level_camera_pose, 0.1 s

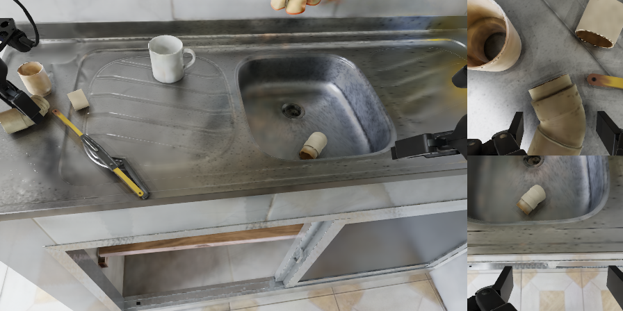R 341 411 337, -10 87 48, 99 3 15, 87. L -407 525 493, 11 98 18, 85 0 -53, 71. Camera 663, 6 79 61, 100 -7 0
R585603334490587548599503515087 L398631373511598518585500447071

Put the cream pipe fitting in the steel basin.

L398632374511598518585500447031
